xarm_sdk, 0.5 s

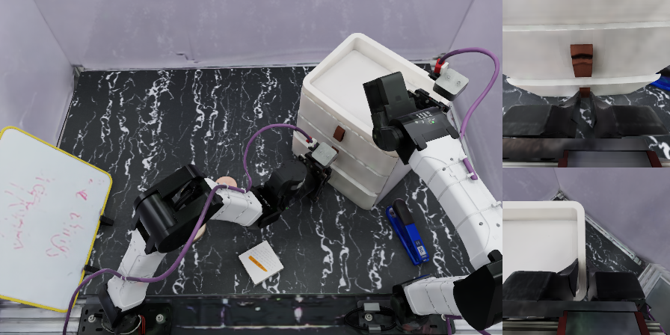R 318 -325 260, 58 -66 -48, -74 -67 1, 15. L 338 -159 52, 64 -71 -27, -74 -67 0, 20. Camera -180 0 950, 51 2 -86, 0 -100 -3
right.set_servo_cartesian([317.7, -324.7, 260.5, 178.4, -61.2, -46.7])
right.set_gripper_position(140)
left.set_servo_cartesian([337.7, -158.7, 51.8, 179.9, -74.0, -47.8])
left.set_gripper_position(182)

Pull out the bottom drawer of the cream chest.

right.set_gripper_position(0)
left.set_servo_cartesian([285.2, -101.4, 52.5, 180.8, -73.6, -49.0])
left.set_gripper_position(3)
